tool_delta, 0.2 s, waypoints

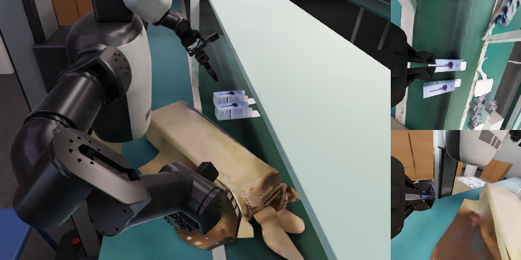R -140 654 585, -53 55 65, 57 79 -20, 3. L 110 694 1421, 56 82 -11, 16 -24 -96, 3. Camera 818, 0 58 81, 100 0 0

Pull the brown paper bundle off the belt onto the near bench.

R497504484499496498501 L500500500500499500499
